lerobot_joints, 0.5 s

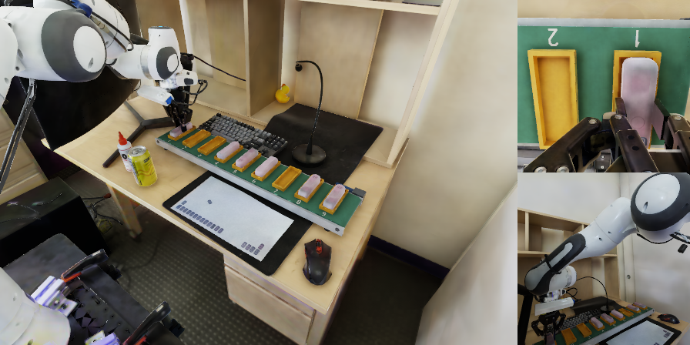R joints 24 55 3 -70 -3 125 26, 681 327 69, -1 0 -100, 0 100 0, 29. Camera 86 -468 632, 62 45 -64, 58 -81 -1
{"j1.pos": 23.7, "j2.pos": 54.6, "j3.pos": 2.7, "j4.pos": -70.2, "j5.pos": -2.8, "j6.pos": 125.0, "j7.pos": 25.9, "grip.pos": 33}

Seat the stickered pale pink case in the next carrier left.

{"j1.pos": 23.5, "j2.pos": 54.0, "j3.pos": 2.9, "j4.pos": -70.8, "j5.pos": -3.2, "j6.pos": 124.9, "j7.pos": 25.9, "grip.pos": 52}
